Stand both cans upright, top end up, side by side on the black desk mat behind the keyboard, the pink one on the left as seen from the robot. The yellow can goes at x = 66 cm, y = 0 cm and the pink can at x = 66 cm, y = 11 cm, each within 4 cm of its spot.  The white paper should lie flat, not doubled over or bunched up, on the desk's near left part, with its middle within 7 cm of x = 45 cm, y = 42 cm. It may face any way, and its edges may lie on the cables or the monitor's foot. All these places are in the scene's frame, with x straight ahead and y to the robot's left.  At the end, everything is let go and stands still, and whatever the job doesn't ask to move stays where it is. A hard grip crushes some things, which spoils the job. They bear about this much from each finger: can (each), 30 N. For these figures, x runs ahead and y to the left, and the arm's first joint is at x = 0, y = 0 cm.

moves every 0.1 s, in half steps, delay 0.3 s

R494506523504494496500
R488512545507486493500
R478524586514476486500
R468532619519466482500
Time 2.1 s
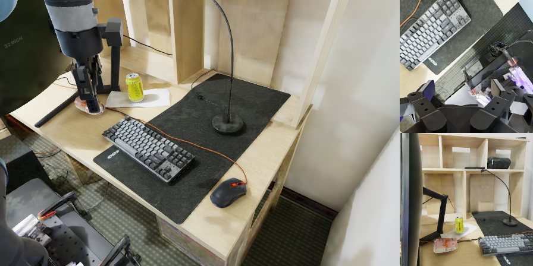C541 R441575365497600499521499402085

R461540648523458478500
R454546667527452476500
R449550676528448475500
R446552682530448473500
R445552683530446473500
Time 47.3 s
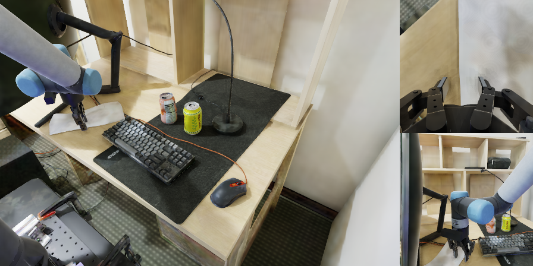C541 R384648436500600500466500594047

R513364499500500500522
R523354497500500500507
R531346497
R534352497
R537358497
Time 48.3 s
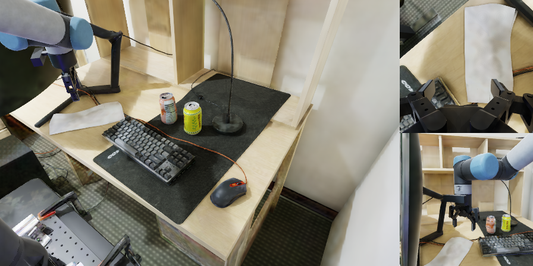C541 R389613436500600499466501594085

R504488501
R503494500
R503496500
hold
hold
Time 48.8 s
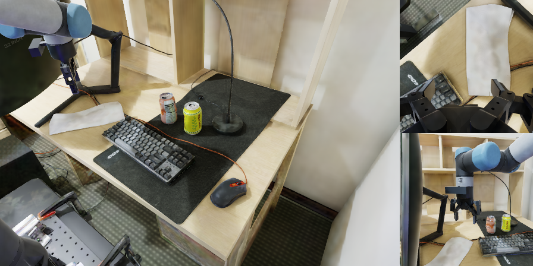C541 R390607436500600499466501594085

hold
hold
hold
hold
hold
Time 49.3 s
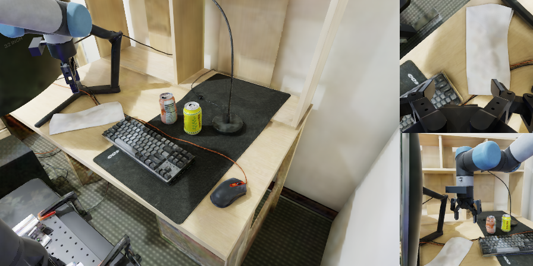C541 R391606436500600500466500594085

hold
hold
hold
hold
hold
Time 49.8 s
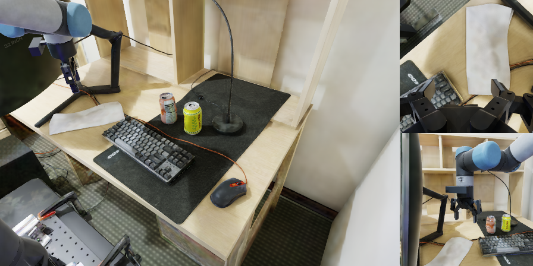C541 R391606436500600500466500594085

hold
hold
hold
hold
hold
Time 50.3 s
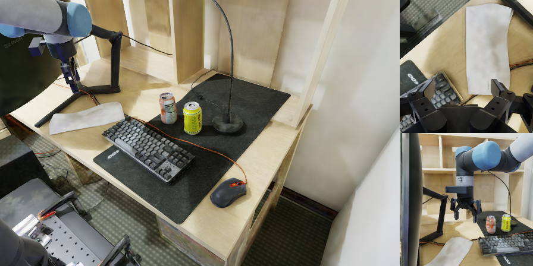C541 R391606436500600500466500594085

done
